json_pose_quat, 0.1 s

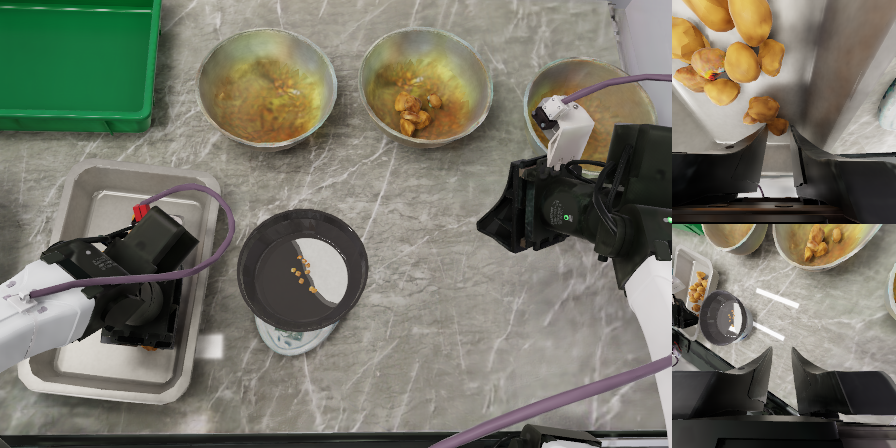R 290 -259 160, 54 48 -69, 38 -87 -31, 29. L 179 158 18, 16 -2 -99, -10 -99 1, 32. Camera 3 -10 848, 37 -8 -93, -2 -100 8
{"right": {"position": [0.290, -0.259, 0.160], "rotation": [0.218, -0.910, -0.130, -0.327], "gripper": 0.029}, "left": {"position": [0.179, 0.158, 0.018], "rotation": [0.007, 0.995, -0.050, 0.080], "gripper": 0.032}}

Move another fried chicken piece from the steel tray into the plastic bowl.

{"right": {"position": [0.293, -0.259, 0.161], "rotation": [0.217, -0.910, -0.130, -0.329], "gripper": 0.030}, "left": {"position": [0.178, 0.161, 0.012], "rotation": [0.002, 0.996, -0.042, 0.077], "gripper": 0.027}}
